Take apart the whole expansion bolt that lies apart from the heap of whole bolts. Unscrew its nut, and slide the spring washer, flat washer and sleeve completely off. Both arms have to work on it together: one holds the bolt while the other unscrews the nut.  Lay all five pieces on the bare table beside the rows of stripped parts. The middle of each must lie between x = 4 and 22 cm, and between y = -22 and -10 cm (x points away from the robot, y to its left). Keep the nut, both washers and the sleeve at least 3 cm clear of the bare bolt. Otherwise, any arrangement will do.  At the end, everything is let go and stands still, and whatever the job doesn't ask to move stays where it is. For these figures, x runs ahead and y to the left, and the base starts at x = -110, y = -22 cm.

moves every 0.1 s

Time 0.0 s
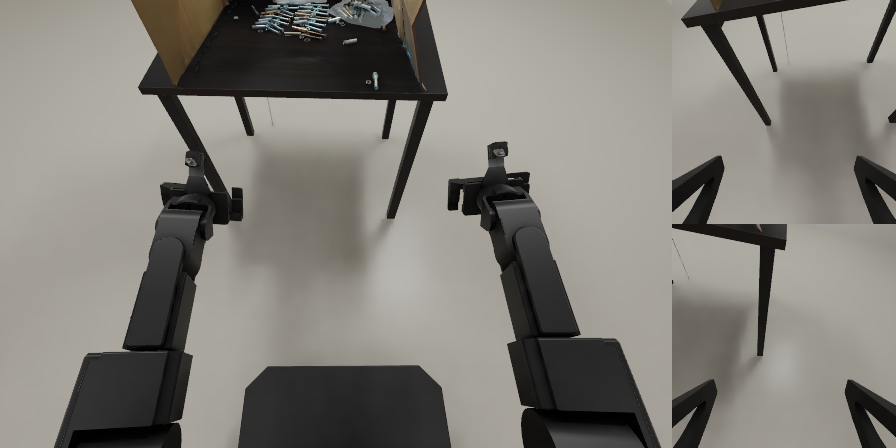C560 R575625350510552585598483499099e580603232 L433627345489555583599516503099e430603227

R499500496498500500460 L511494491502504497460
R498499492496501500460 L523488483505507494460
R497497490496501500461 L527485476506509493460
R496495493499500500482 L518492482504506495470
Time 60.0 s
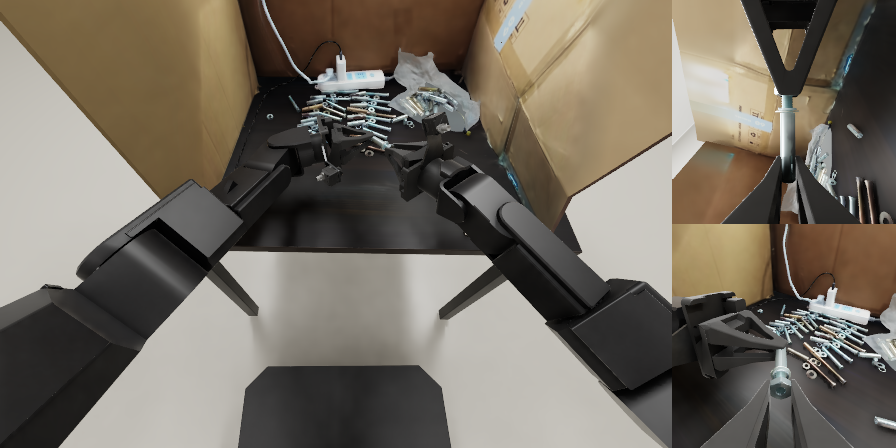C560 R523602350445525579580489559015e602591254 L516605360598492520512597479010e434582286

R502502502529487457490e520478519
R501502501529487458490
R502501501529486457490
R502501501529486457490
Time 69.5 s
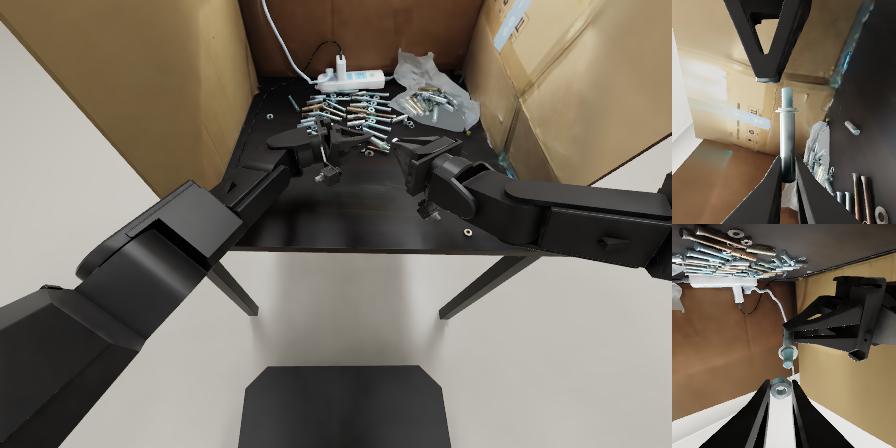C560 R525598349445523580417492445016e614554284 L516606361597493521512597479010e434582286

R506507488
R505509490
R503510492
R502511494
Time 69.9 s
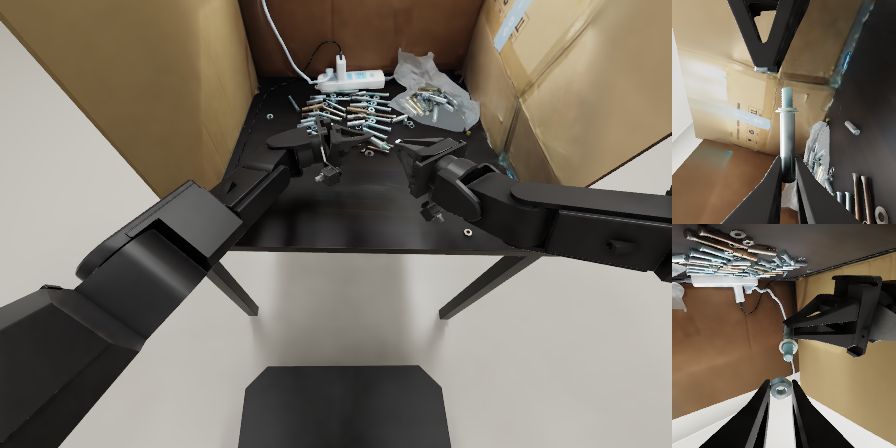C560 R526598348445523580417492445016e615553283 L516606361597493521512597479010e434582286

R502510494
R502511494
R502510494
R502508496
R502504498
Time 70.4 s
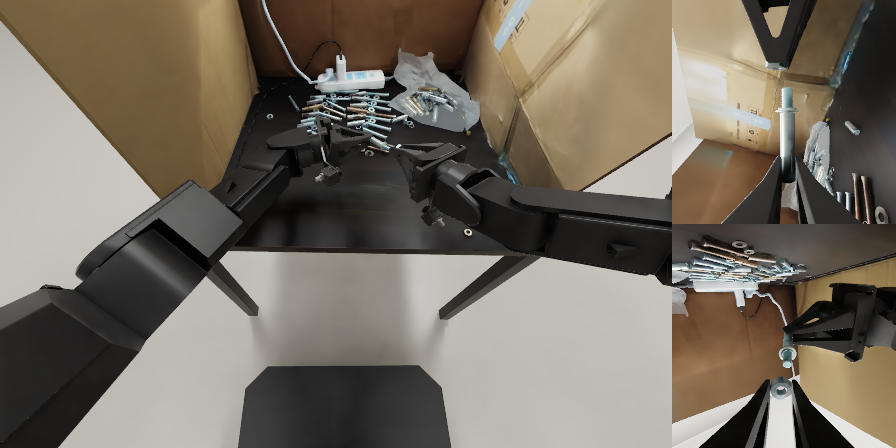C560 R526599347445524580417491445016e616554282 L516606361597493521512597479010e434582286

R501502499
R500502499
R500502499
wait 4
R500501500488505517490
R500501500476510534490
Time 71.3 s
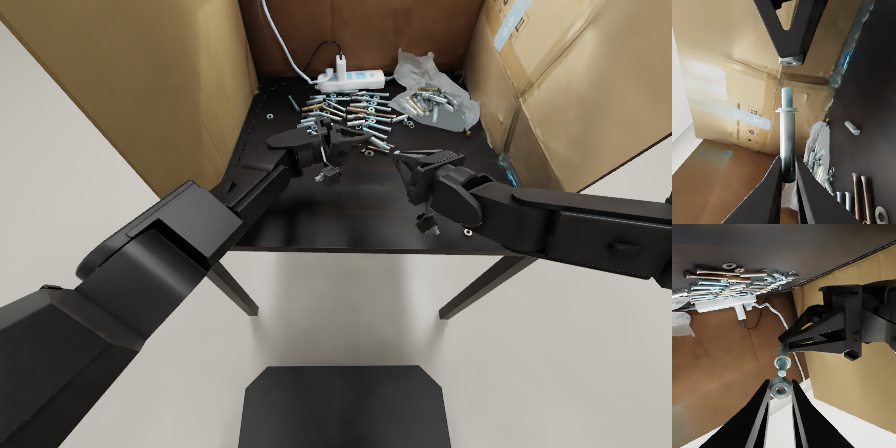C560 R528603343444527578418468452016e618557278 L519606359598493521511597479010e436583285

R503496505475514539490
R506493509475515539490
R504494509476515538490
R505498509475515538490
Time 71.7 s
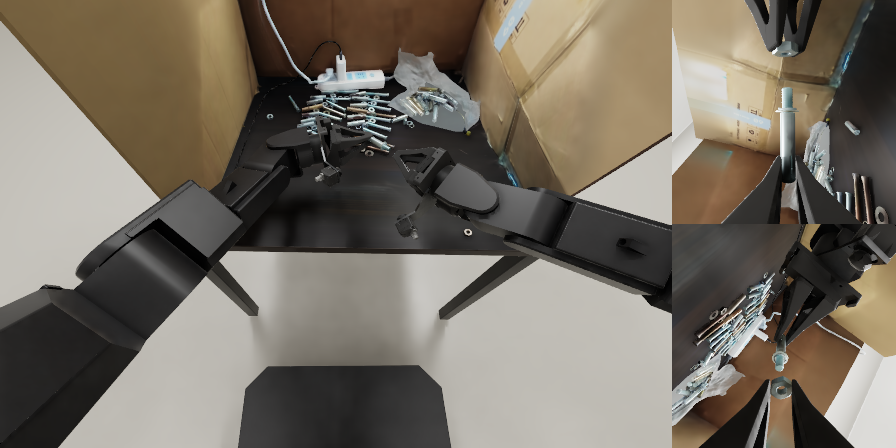C560 R528601343443526578449414492016e620566269 L519606359598493521511597479010e436583285

R501499508474514539490
R502499508474514538490
R503499508474514538490
R503499507474514539490
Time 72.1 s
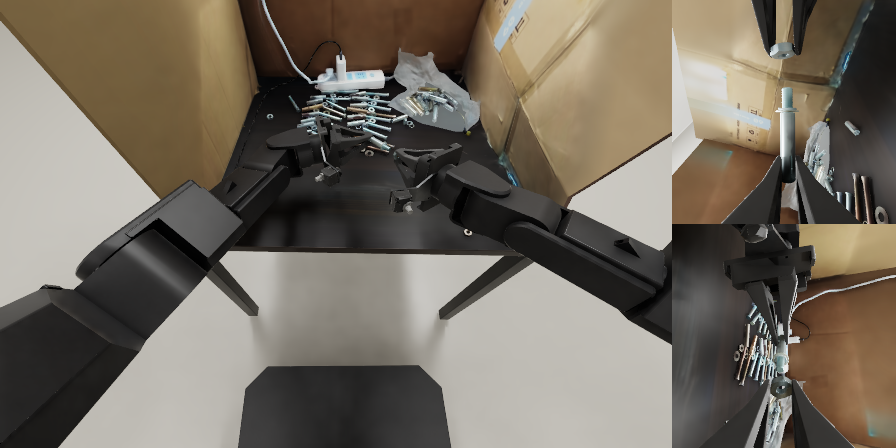C560 R528601343443526578508407536016e618575261 L519606359598493521511597479010e436583285

R503500507474515539490
R503501507473515538490e482530478
R502501506473514539490
R503500507474515539490
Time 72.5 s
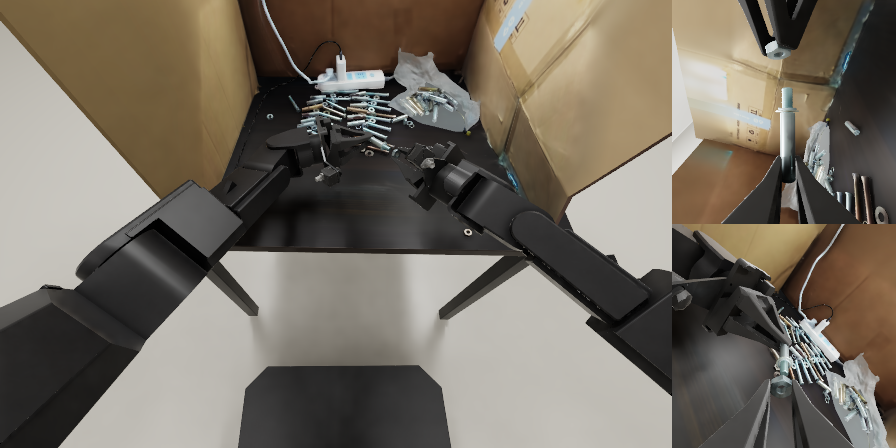C560 R527600343442524578562451562016e612586252 L519606359598493521511597479010e436583285

R504502507473515538490
R503501506473515539490
R510501500485510521490
R515501494496504504490
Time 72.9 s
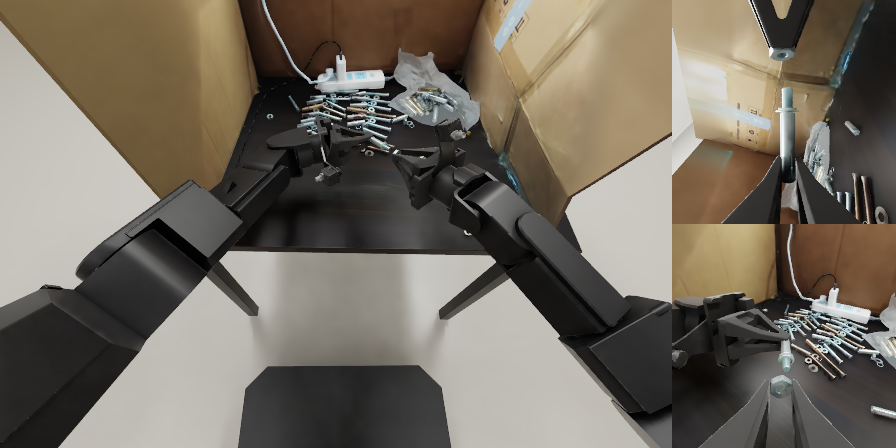C560 R529601343443525579581501558016e605593246 L519606359598493521511597479010e436583285

R523508506495505497490
R524512521493506496490
R516510521496505498490
R517512528495506497490
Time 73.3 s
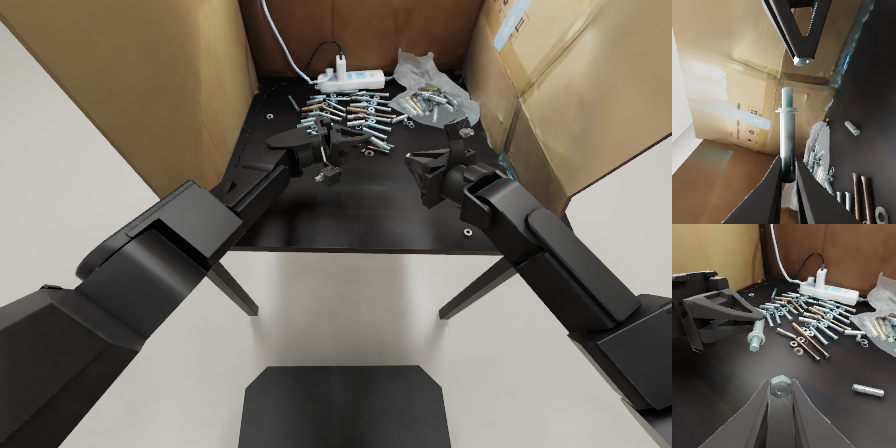C560 R535606346449534579584501554016e607592247 L519606359598493521511597479010e436583285

R517518530492507496490
R518519537492508496490
R510512526496505498490
R510514526495505498490
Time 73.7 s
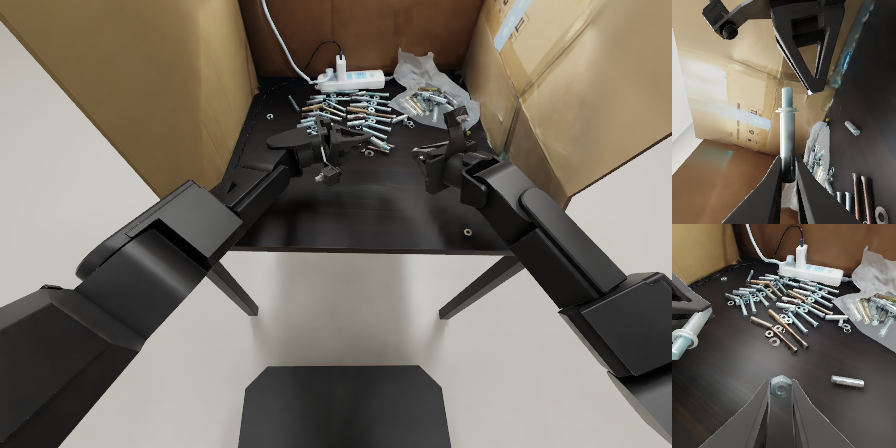C560 R541612355457544579588502547016e605591253 L519606359598493521511597479010e436583285

R511519530492507497490
R511519538491508497490
R505511527494505498490
R504514526493505497490
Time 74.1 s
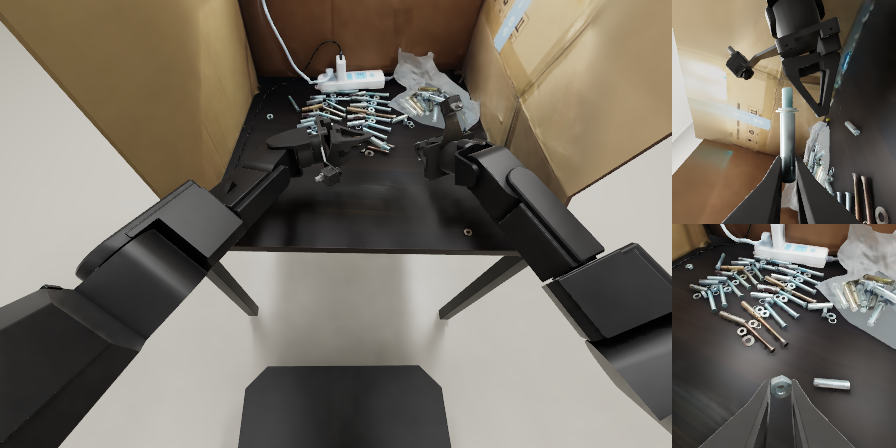C560 R545618365465553577592502540016e600590261 L519606359598493521511597479010e436583285

R503518530491507496490
R502518539491508496490e472495535
R500509527495505498490
R502512526494506497490
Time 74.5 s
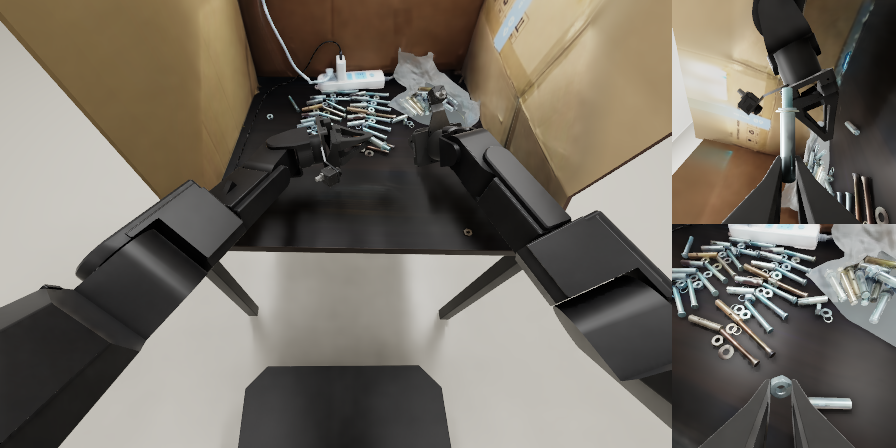C560 R545624375473563573594503533016e593588271 L519606359598493521511597479010e436583285

R505515530492508496490
R503513536491508496490
R497506527494505497490
R499512519496503497490
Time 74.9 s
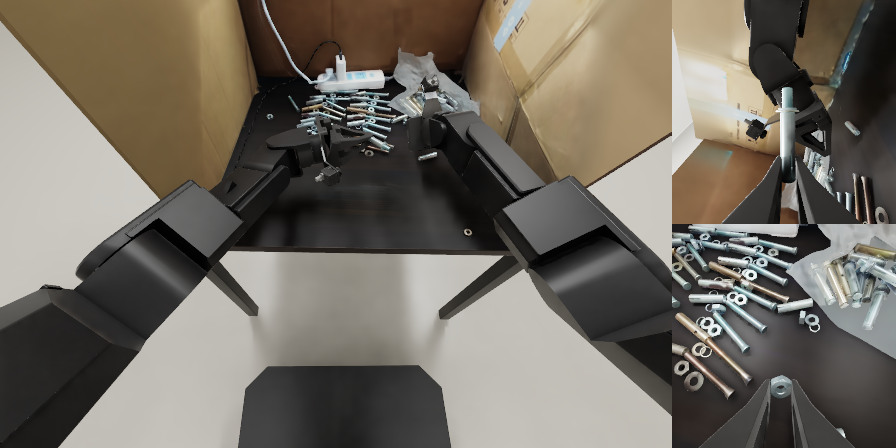C560 R546628385481570569597502524016e586583281 L519606359598493521511597479010e436583285

R501516514496503497490
R502516512496503497490
R498507513498502498490
R498504512
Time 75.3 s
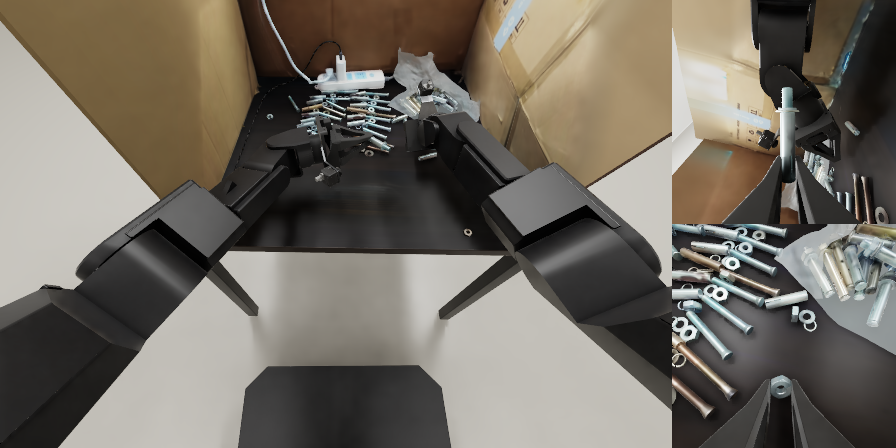C560 R547633389485573567598501521016e582581286 L519606359598493521511597479010e436583285

R498504510498501498490
R498506506
R497505505
R497504503
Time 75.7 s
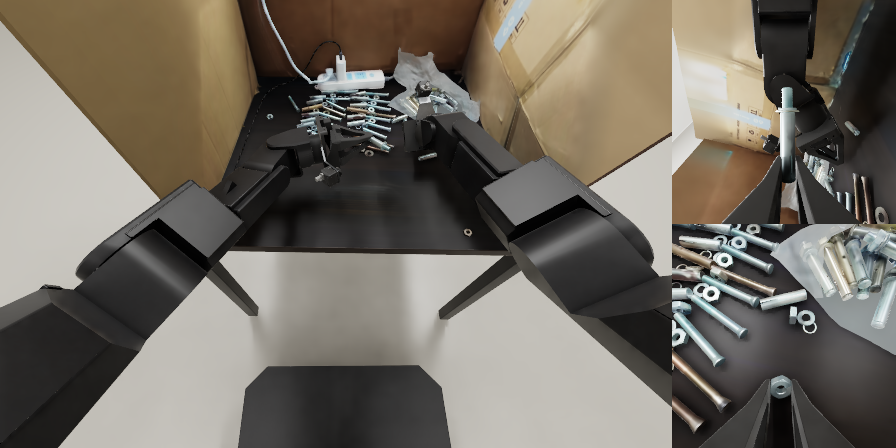C560 R547636390486574566598500520016e580579288 L519606359598493521511597479010e436583285

R498503503
R497501504
R497500504500499500517
R496498504500499500517
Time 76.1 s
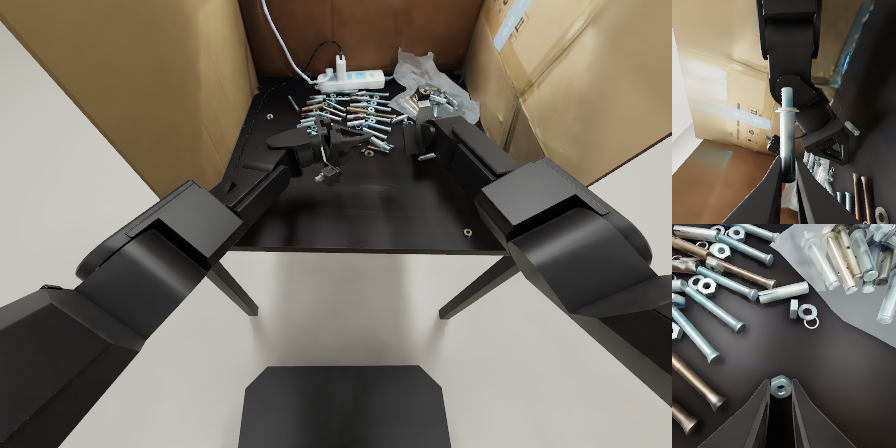C560 R547638389486575565598501521023e579579288 L519606359598493521511597479010e436583285

R497496504501500499515
R497496504
R496496504
R496497504
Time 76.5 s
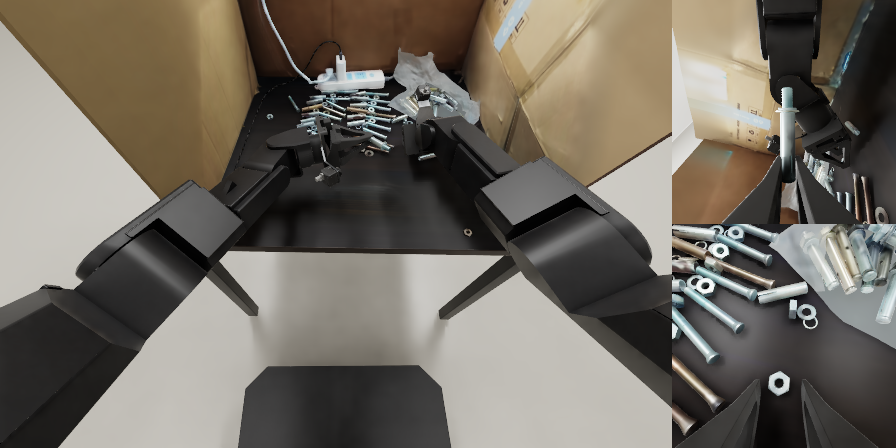C560 R547638390486574565598500521031e579579288 L519606359598493521511597479010e436583285

R496496504
R498498503
hold
R501502499
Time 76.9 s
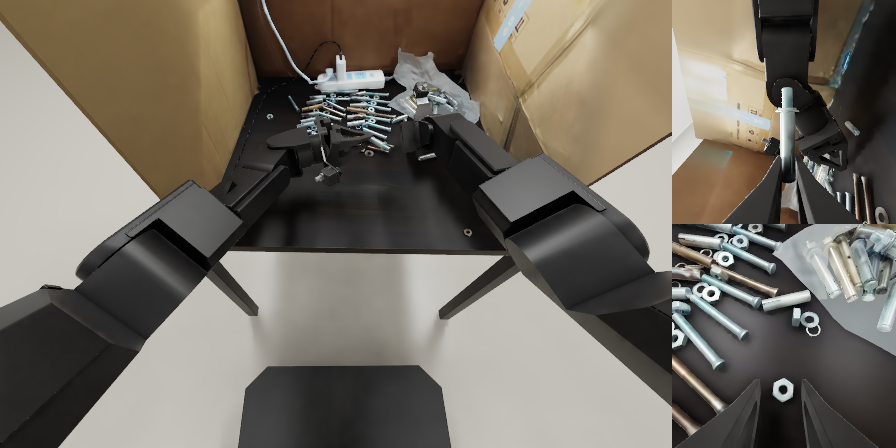C560 R546637391486574566598500521031e578579289 L519606359598493521511597479010e436583285

hold
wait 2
R499491496500500501509
R499482492501499501509
R498471478508495504505
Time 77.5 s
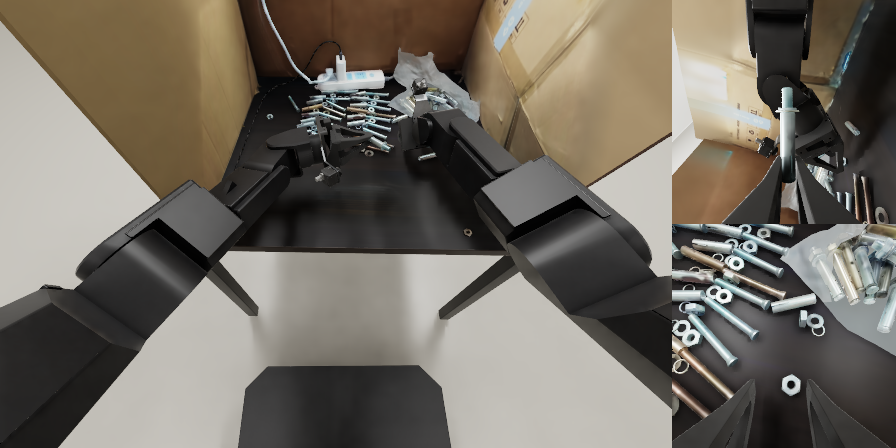C560 R544632389485573566597500523039e581581286 L518606359598493521511597479010e436583285

R503472463512492506500
R506479457512491506500
R501478462511492506500
R497474470511493507500
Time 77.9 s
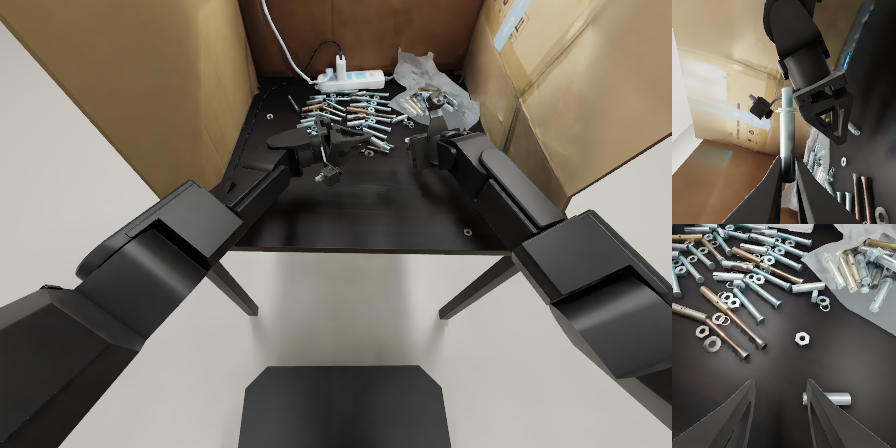C560 R545626374473563573594502534039e593589269 L519606359598493521511597479010e436583285

R494472471512493507500
R497477468510494505500
R496480465509493505500
R489473461512492506500
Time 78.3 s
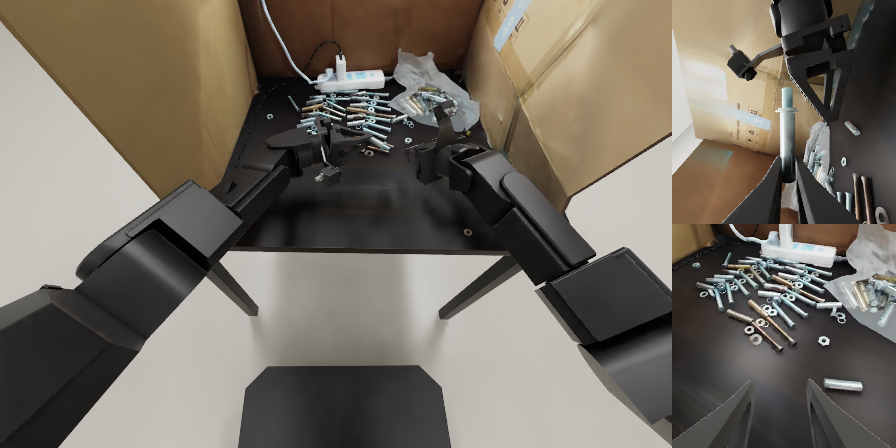C560 R542617362461549578590503544039e600592258 L519606359598493521511597479010e436583285

R486466458514492507500
R480465455514491507500
R478464457514491506500
R481471471511493504500e501507478
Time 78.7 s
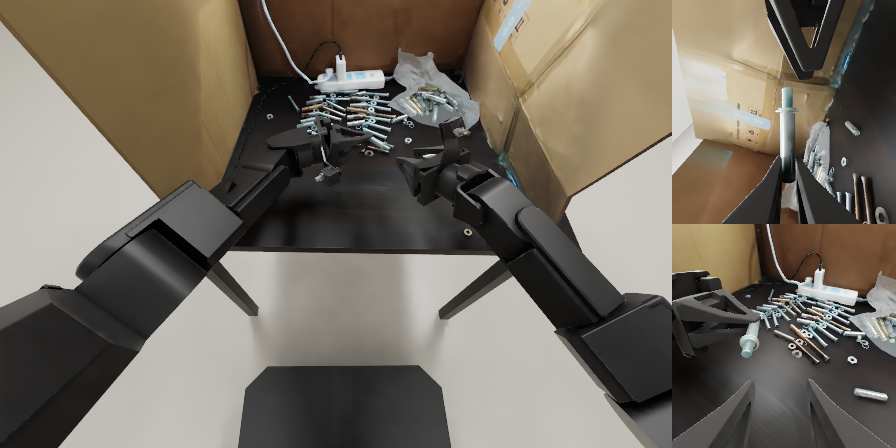C560 R533606346447530579584501555039e604594246 L519606359598493521511597479010e436583285

R485480482507495503500e497506487
R489491501504499503500
R488498508
R490502510
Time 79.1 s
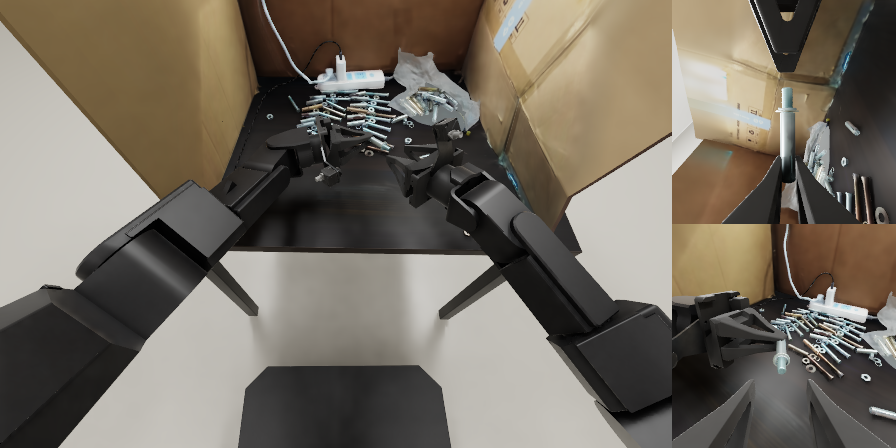C560 R527602345444524579582501557039e601596245 L519606359598493521511597479010e436583285

R494503512
R496504510
R496504509
R498503506
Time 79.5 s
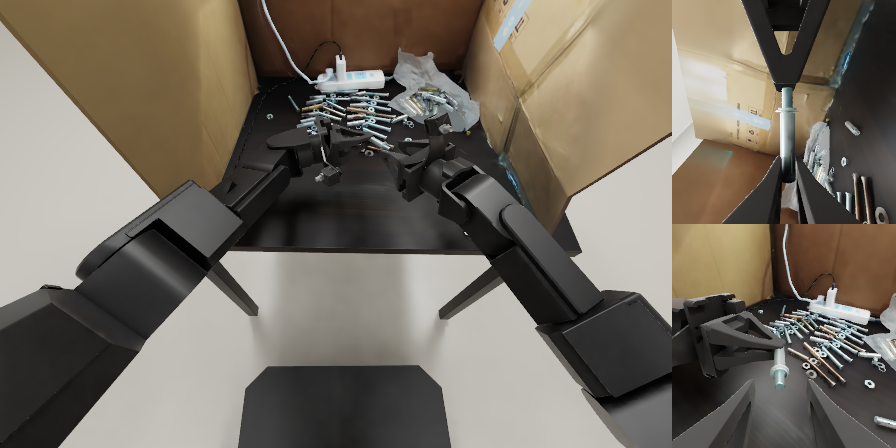C560 R526603349445524580582501557039e599596248 L519606359598493521511597479010e436583285

R498502506
R497503506
R495502507
R495502507
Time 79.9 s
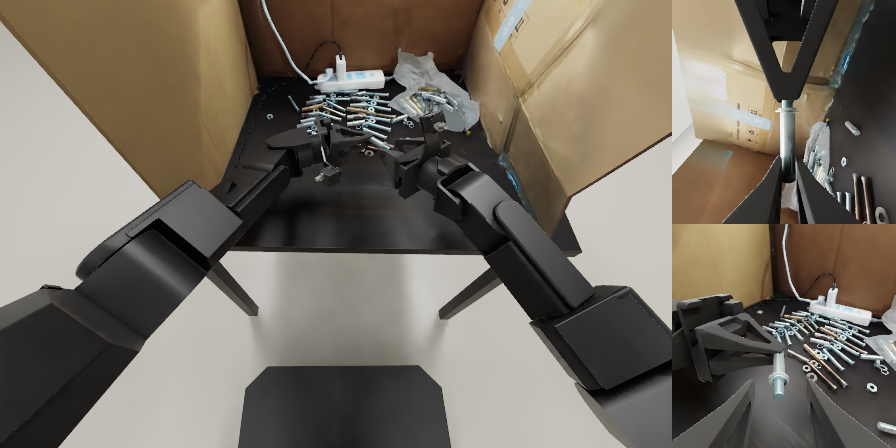C560 R524603350445524580582500557039e598596250 L519606359598493521511597479010e436583285

R498502505
R500501503
R501501502
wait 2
R500500501500499500500
